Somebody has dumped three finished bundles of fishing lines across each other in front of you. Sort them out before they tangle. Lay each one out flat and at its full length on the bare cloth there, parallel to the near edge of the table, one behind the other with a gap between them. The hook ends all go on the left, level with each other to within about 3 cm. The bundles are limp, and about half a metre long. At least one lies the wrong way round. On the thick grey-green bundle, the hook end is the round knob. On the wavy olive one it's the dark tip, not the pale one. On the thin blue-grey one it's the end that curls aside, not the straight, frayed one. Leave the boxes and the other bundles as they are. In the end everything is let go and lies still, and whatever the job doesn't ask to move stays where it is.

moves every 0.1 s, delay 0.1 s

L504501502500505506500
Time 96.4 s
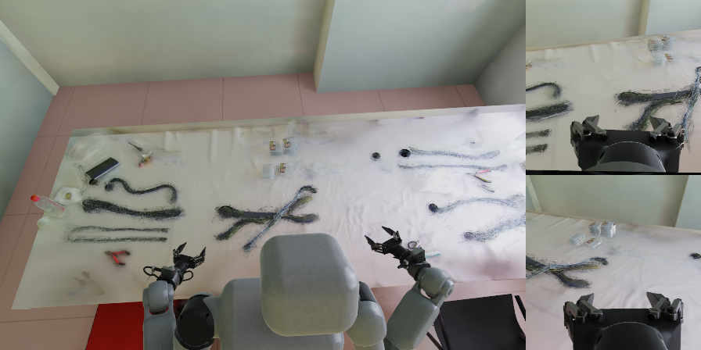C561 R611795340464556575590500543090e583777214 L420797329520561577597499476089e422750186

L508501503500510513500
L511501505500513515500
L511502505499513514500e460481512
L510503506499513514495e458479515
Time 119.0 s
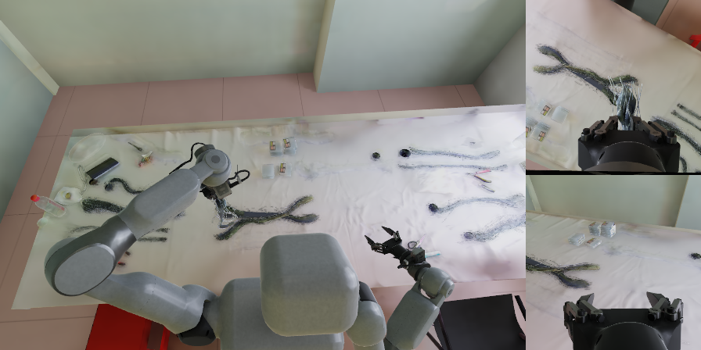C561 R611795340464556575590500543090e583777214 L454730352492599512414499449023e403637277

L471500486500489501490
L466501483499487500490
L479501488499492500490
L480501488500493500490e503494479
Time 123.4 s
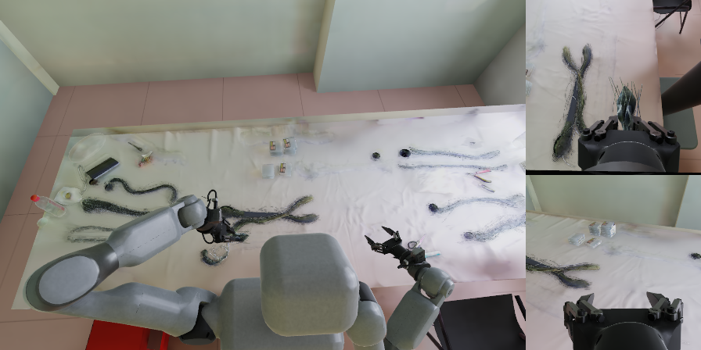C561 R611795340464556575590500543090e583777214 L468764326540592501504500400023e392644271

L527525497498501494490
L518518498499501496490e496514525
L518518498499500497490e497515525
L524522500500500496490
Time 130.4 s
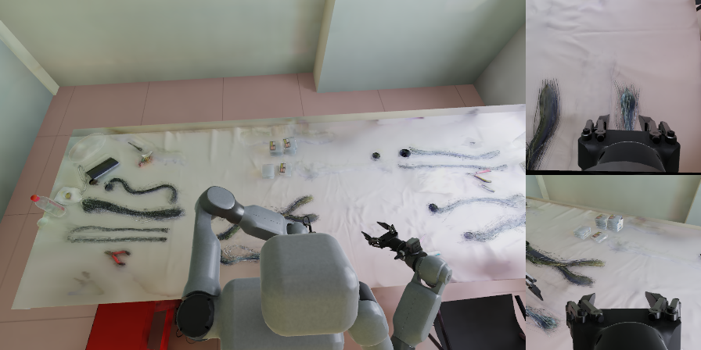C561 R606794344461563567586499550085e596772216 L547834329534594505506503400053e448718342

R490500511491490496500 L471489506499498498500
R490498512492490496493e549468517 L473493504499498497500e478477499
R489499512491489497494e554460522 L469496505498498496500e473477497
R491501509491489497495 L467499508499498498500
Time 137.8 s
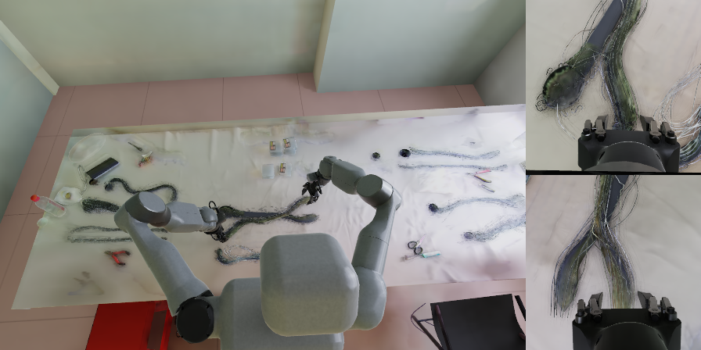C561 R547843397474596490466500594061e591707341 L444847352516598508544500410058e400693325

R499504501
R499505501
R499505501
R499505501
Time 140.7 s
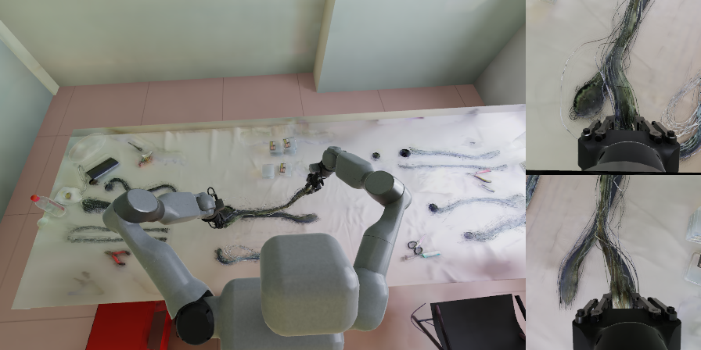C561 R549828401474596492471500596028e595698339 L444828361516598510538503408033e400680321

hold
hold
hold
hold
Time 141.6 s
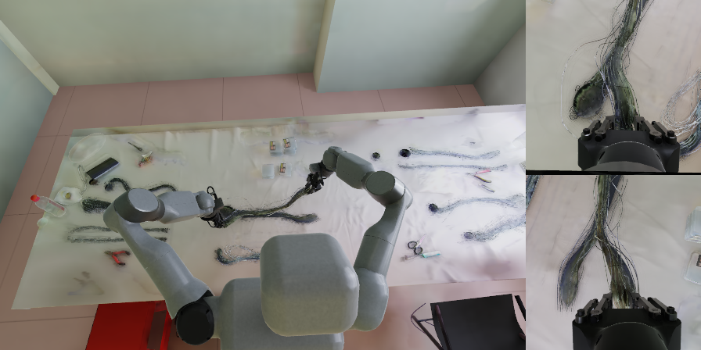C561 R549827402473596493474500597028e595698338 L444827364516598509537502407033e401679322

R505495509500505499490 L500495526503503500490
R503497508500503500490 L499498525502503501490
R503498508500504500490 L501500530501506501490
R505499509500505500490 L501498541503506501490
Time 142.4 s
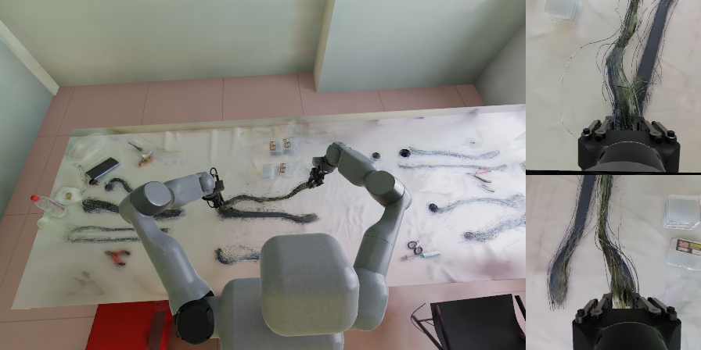C561 R552825409473596497487500599028e595699339 L443825387517598511523507403033e409683328

R503502506500503500490 L500501527502503501490
R503509507500504500490 L500507524502503501490
R504516509500506500490 L500516528502505501490
R505521510499506500490 L501519534503505501490
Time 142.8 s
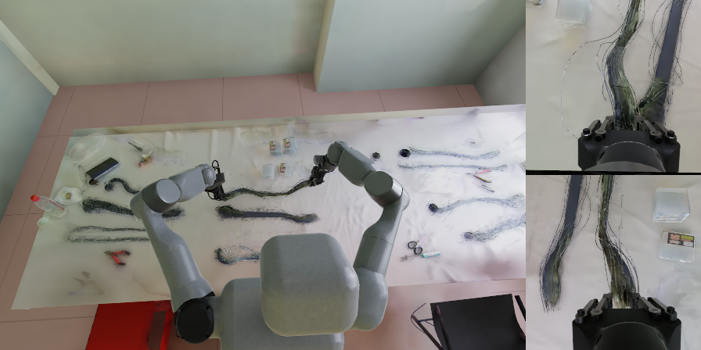C561 R554827412472596499494499600028e594702339 L443828398516598513517510402033e414688332

R503514506499503500490 L500511523502503500490
R501517504500502500490 L499514516
R501521504500502500490 L500520515501502500490
R502524502499502500490 L501523513
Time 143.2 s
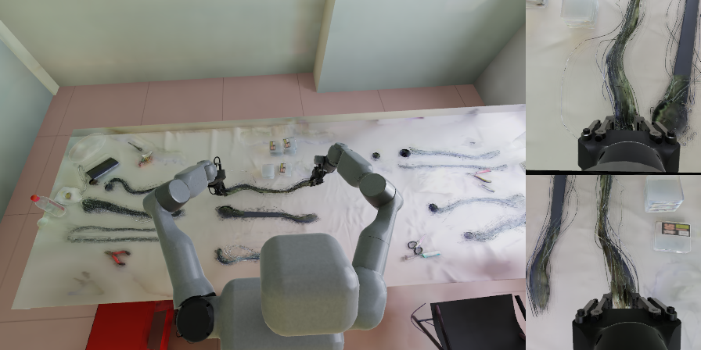C561 R555834415472596500500499600028e592708340 L443834407517598514512512401033e418697336

R500518501 L501515510501501501490e503521502
R500514501500501500490 L500511509e501518501
R500512501 L502511508501501499472
R500512501500501500490 L500511506501501500491
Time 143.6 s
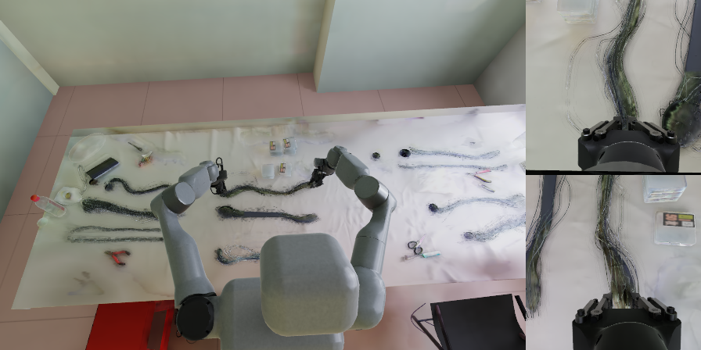C561 R556840416472596501502500600028e589714341 L443840410516598514510513401005e420705337

R499510501 L502508505
R498508501 L503506505
R499506501 L502505504
R499504500 L502503502
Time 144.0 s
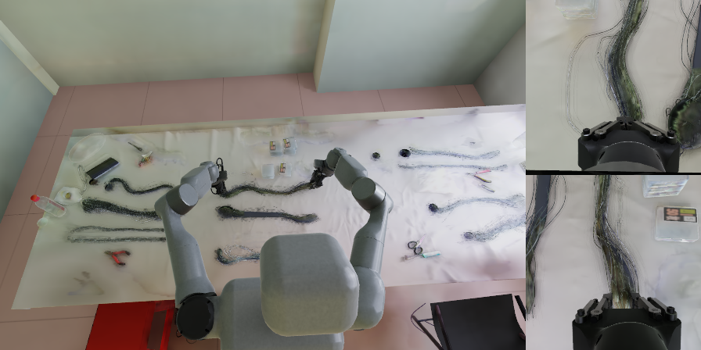C561 R556844417472596501503500600028e588717341 L442844412516598515510513401000e422709338

R499504500 L503503502500501499500
R499504500500501500490 L503504503
R499505500 L502506503
R499505500 L502504502
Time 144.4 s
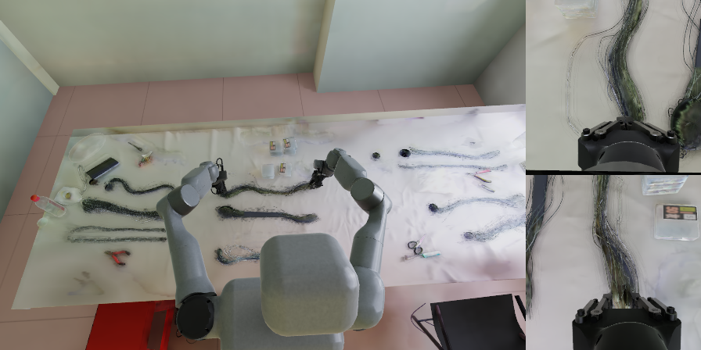C561 R556845417472596501503499600028e588718341 L442845413517597515509513401000e422711338

R499503499 L502502501
R498501499 L502501501
L503501501
L503500500
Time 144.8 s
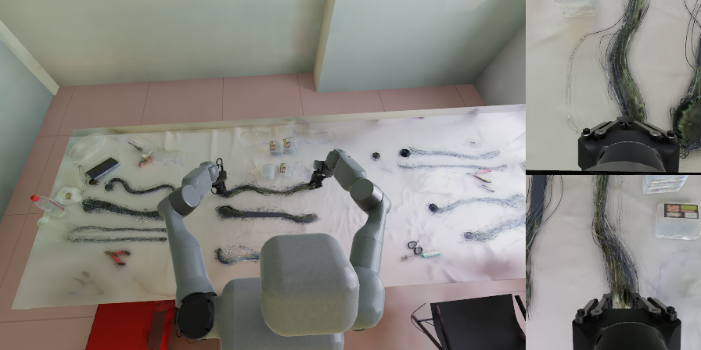C561 R556846417472596501504500600028e587719341 L442846413517597515509513401000e423712338

L503500500
hold
hold
hold
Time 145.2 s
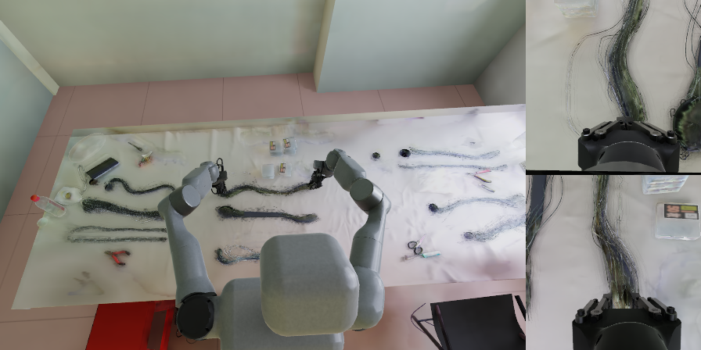C561 R556846417472596501504500600028e587719341 L443846413517597515509513401000e423712338

hold
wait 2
R500500500500500500530
R500500500500500500530
R500500500500500500526
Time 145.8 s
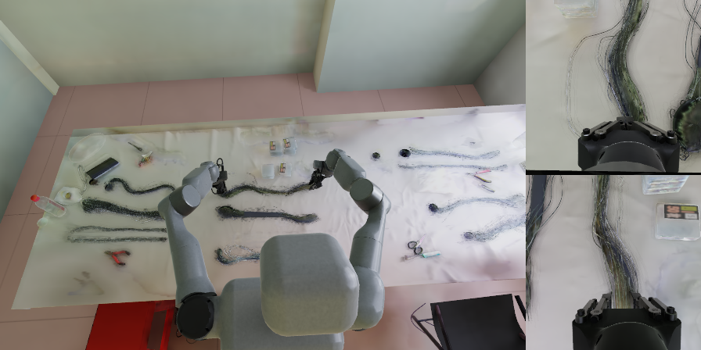C561 R556846417472596501504500600040e587719341 L443846413517597515509513401000e423712338

R500500500500500500508
hold
hold
hold
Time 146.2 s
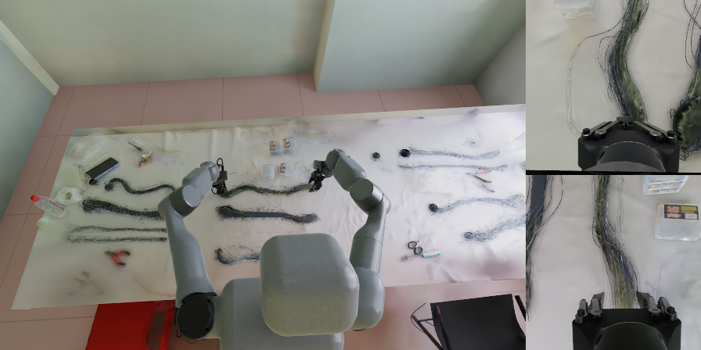C561 R556846417472596501504500600056e587719341 L443846413517597515509513401000e423712338

hold
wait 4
R500481497 L499476499500500500514
R500461495 L498453498500500500506
R501460490500497500500 L488452494501500500510
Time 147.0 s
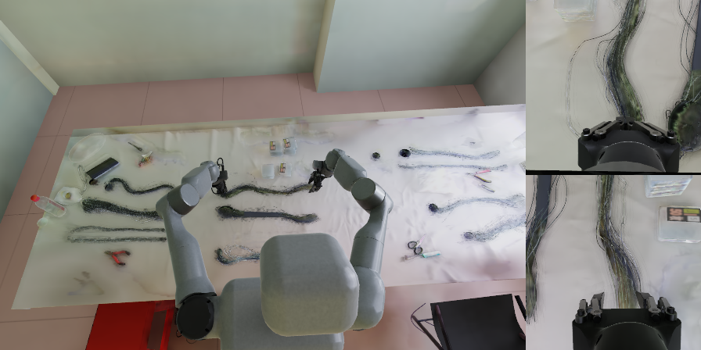C561 R555842415472596500503501600056e589715341 L443840412517597514509513401005e421707337

R502472483500496501500 L481468483500501501505
R500482475499496501500 L477478475498500501506
R502488483 L487485485
R501493482499497501500 L485488486500500500514e480487487
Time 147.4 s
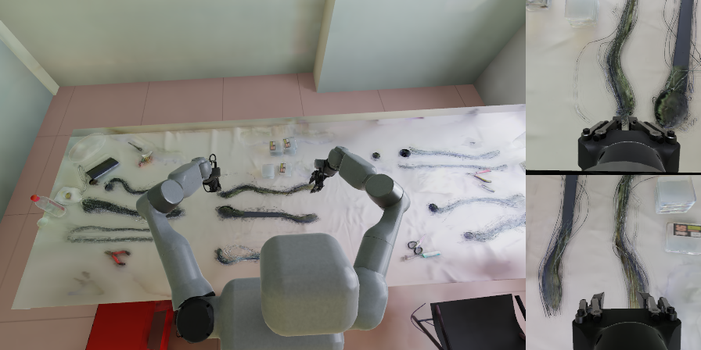C561 R554831409471596499498501600056e597704338 L437827407517597515509513401012e413693333

R500497474499495501500 L479487479500501500514e474484483
R499498469499494501500 L474483477500500500510
R499498479499497501500 L484489484
R499500479499497501500 L485490482500500500514
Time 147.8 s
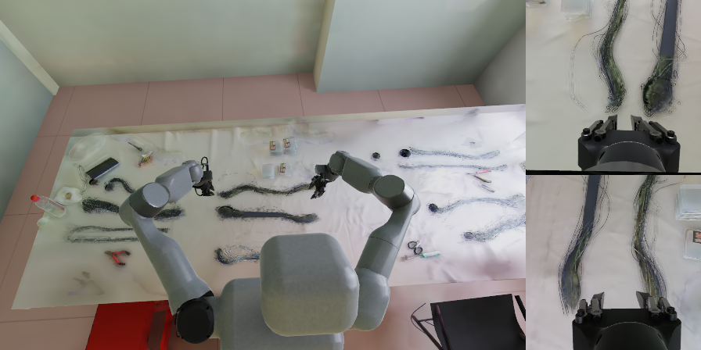C561 R553830399470595495492502600056e602700335 L429822400517598515508513401026e405686327

R499502474500496501500 L479487478500500500514
R498503468500496502500 L474484476500499500510
R500502478 L484489484
R500503478500498501500 L484489483500500500513
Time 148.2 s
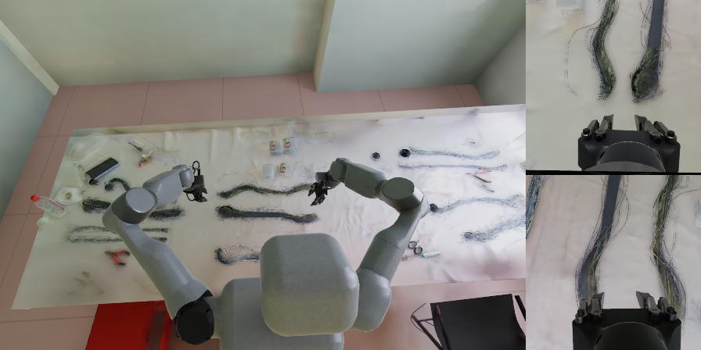C561 R552831389468595493487502599056e607698332 L422817392517598515509513401039e398680320

R498505476501497501500 L480487480500501500513
R498506473500497501500e516503488 L477486480500500500509
R500504480e513503490 L485490484
R498503485500499502500 L488492487499500500509e487497484
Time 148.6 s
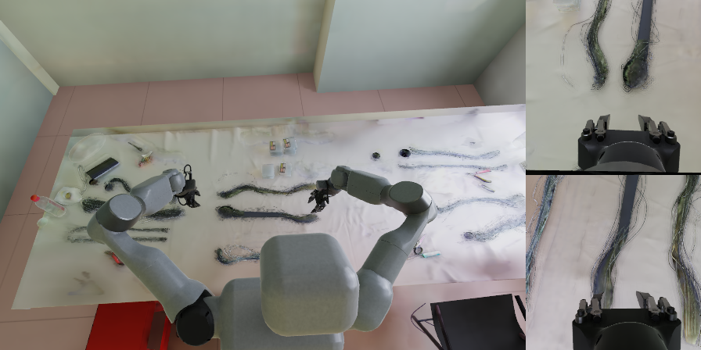C561 R551833380468594493483502599056e611698328 L415812385517597515508514401052e392676312

R499503486 L489493488499500500508e487498485
R500503487501499501500 L490494492500499500506
R501503489 L492495493
R501502491500499500500 L492496493
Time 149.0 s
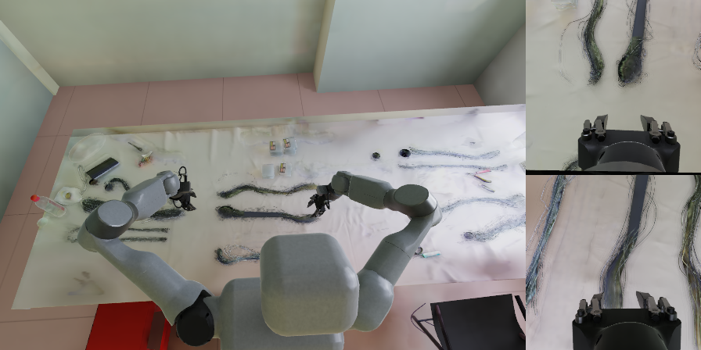C561 R550834375466594493481500598056e614698326 L412809381517598515508513401060e388675307

R501502494 L494497494
R501501497 L496498496
R501501497 L496498496
R501501496 L495498496
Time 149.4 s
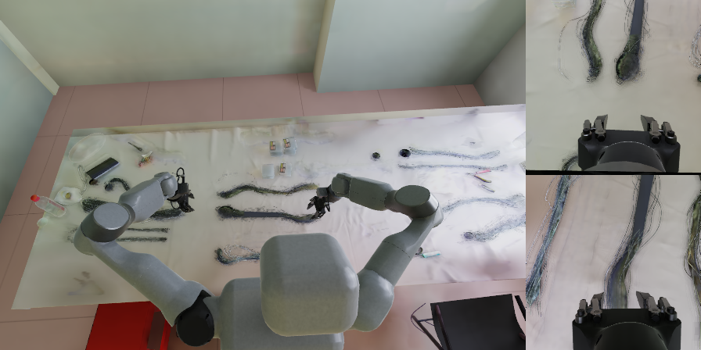C561 R550834373466594493480501598056e615698325 L410808379517598514508513401060e387674305

R501502495500499500500 L495498496
R502502495 L495498496
R502502496 L496498496
R502501497 L497499497
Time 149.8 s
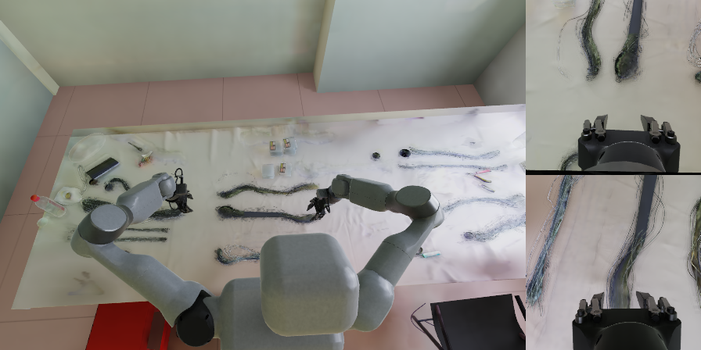C561 R550835372466594492479501598056e615698325 L409807378517598514508513401060e386673304

L498500498
L498500499
L498500499
hold
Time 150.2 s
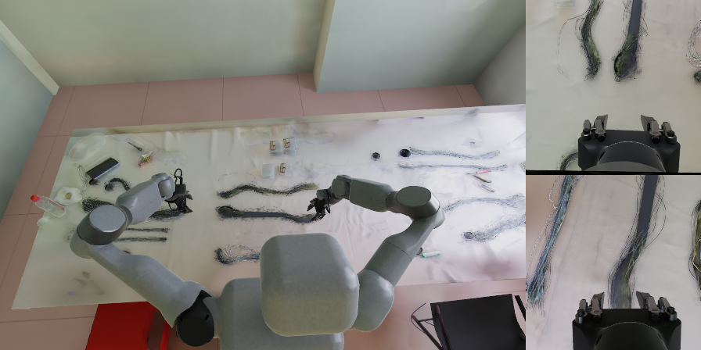C561 R550835371466594492479501598056e616698325 L408807377516598514508513401060e386673303

hold
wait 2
R500502500501500499500
R500504500
R499505499500500498500
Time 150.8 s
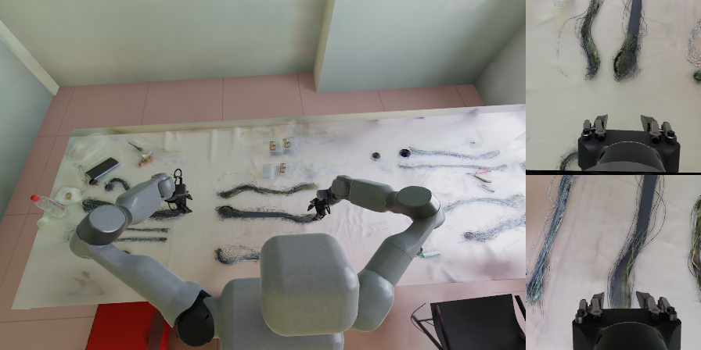C561 R551835372467594493480500598056e616698325 L408807377516598514508513401060e386673303

R500506500500500497500
R499506500
R499507499501499498500
R500507500501500497500
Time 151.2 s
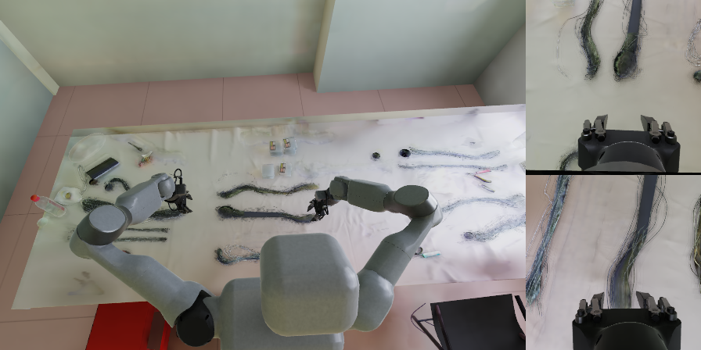C561 R551837372469595494480499598056e614698326 L408807377516598514508513401060e386673303

R498506499
R498506499500499498500
R499506499500500497500
R499506500501500497500
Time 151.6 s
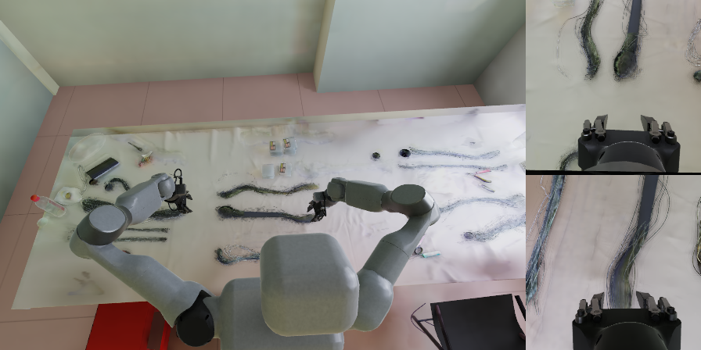C561 R551839372473596495480499598056e613699327 L408807377516598514508513401060e386673303

R499506499
R499506498500499498500
R500506499
R499505500
